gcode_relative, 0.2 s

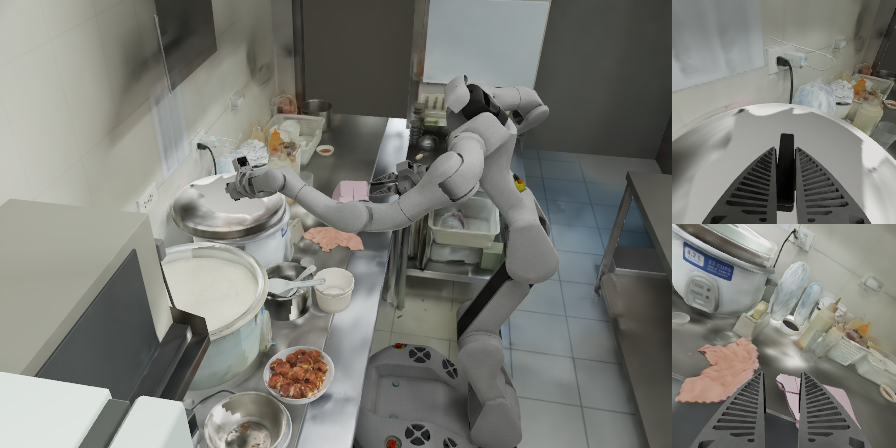R 285 -443 195, 87 -15 -47, 9 -89 45, 47. L 755 -138 338, 53 -67 -51, -78 -62 0, 23. Camera 134 1563 1402, 12 -82 -56, -99 -15 0

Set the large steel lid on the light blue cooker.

T1 G91 G1 X0.0 Y0.0 Z0.0 A0.0 B0.0 C0.0 S47.8
T2 G91 G1 X-8.1 Y2.3 Z16.6 A0.0 B0.0 C0.0 S0.0
